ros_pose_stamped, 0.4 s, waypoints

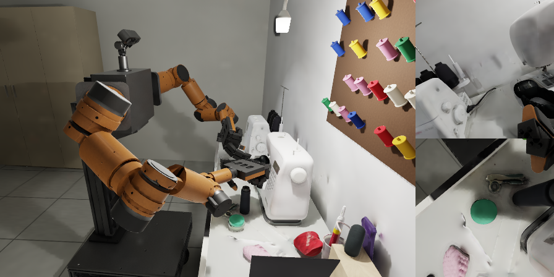R 516 -230 130, -6 14 -99, -99 -16 4, 80, tips -95 -67 155, -124 -150 154, -101 -170 151, -37 -90 42, -19 -109 35. L 530 79 187, 86 21 -47, 35 -91 22, 111, tips -95 60 160, -149 177 145, -124 198 142, -37 91 43, -19 109 34. Camera 456 -1215 715, -10 93 -34, 99 10 0
right_pose: {position: {x: 0.5165, y: -0.2300, z: 0.1298}, orientation: {x: -0.759, y: 0.646, z: 0.071, w: 0.034}}
right_gripper: {position: 0.0804}
right_thumb: {thumb_x: -0.0947, thumb_y: -0.0672, thumb_z: 0.1546}
right_index: {index_x: -0.1242, index_y: -0.1499, index_z: 0.1537}
right_middle: {middle_x: -0.1006, middle_y: -0.1704, middle_z: 0.1514}
right_ring: {ring_x: -0.0375, ring_y: -0.0905, ring_z: 0.0422}
right_little: {little_x: -0.0188, little_y: -0.1090, little_z: 0.0350}
left_pose: {position: {x: 0.5295, y: 0.0787, z: 0.1873}, orientation: {x: 0.831, y: 0.210, z: 0.515, w: 0.001}}
left_gripper: {position: 0.1113}
left_thumb: {thumb_x: -0.0948, thumb_y: 0.0598, thumb_z: 0.1598}
left_index: {index_x: -0.1485, index_y: 0.1769, index_z: 0.1446}
left_middle: {middle_x: -0.1242, middle_y: 0.1982, middle_z: 0.1418}
left_ring: {ring_x: -0.0369, ring_y: 0.0906, ring_z: 0.0426}
left_little: {little_x: -0.0187, little_y: 0.1092, little_z: 0.0342}

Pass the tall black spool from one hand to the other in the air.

right_pose: {position: {x: 0.5190, y: -0.2306, z: 0.1034}, orientation: {x: -0.760, y: 0.646, z: 0.070, w: 0.034}}
right_gripper: {position: 0.0797}
right_index: {index_x: -0.1236, index_y: -0.1493, index_z: 0.1538}
right_middle: {middle_x: -0.1000, middle_y: -0.1697, middle_z: 0.1515}
right_ring: {ring_x: -0.0378, ring_y: -0.0907, ring_z: 0.0416}
right_little: {little_x: -0.0189, little_y: -0.1091, little_z: 0.0348}
left_pose: {position: {x: 0.5296, y: 0.0787, z: 0.1874}, orientation: {x: 0.831, y: 0.210, z: 0.515, w: 0.001}}
left_gripper: {position: 0.1104}
left_thumb: {thumb_x: -0.0942, thumb_y: 0.0599, thumb_z: 0.1597}
left_index: {index_x: -0.1486, index_y: 0.1770, index_z: 0.1445}
left_middle: {middle_x: -0.1244, middle_y: 0.1984, middle_z: 0.1417}
left_ring: {ring_x: -0.0369, ring_y: 0.0907, ring_z: 0.0427}
left_little: {little_x: -0.0190, little_y: 0.1094, little_z: 0.0337}
